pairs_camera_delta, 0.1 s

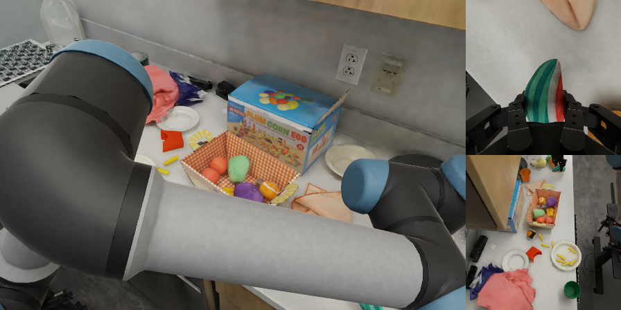R 262 232 618, -21 69 69, 96 2 27, 40. Camera 672, 0 -74 -68

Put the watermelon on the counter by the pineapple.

position x=+1 y=+1 z=+1 grip=-40
